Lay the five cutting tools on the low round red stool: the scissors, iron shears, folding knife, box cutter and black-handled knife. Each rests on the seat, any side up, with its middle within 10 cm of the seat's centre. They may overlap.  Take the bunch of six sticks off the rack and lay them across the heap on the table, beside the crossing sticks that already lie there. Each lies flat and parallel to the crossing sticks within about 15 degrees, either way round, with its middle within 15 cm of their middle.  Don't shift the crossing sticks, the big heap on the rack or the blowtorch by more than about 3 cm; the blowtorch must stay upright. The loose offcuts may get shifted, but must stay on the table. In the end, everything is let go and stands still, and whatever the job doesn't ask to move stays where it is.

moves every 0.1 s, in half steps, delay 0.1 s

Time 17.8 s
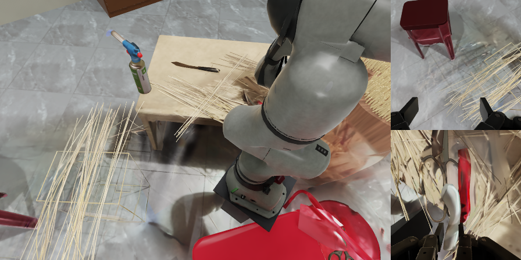C560 R587687376500600500587500549024e548532313 L375606232461587529561500579088e505561156

R596504424500508500490
R598508413500508500490
R595512411500506500490
R589516405500510500490
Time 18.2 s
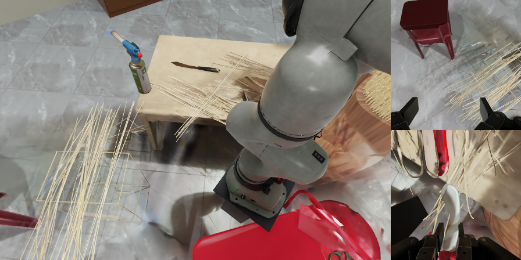C560 R604687362500600500590500544024e550532311 L375606232461587529561500579088e505561156

R586516398498514499490
R579516394499518497490
R575518394501522498490
R570520390500522500490
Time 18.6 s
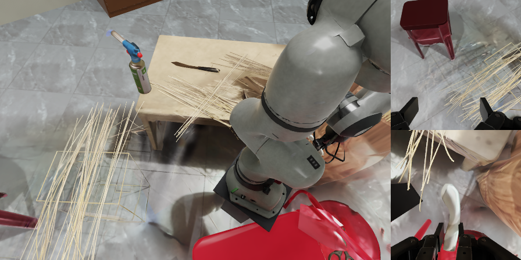C560 R621690341500600500594500534024e557533312 L375606232461587529561500579088e505561156

R570520390500520500490
R570522390500520500490
R565524390500520500490
R565532390500522500490
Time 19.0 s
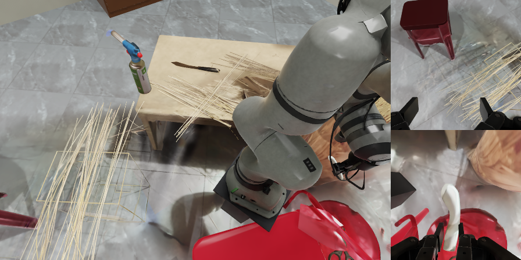C560 R637694315500600500599500516024e570536314 L375606232461587529561500579088e505561156

R566536393500524500490
R564552396500526500490
R561562401500528500490
R550586418502528501490
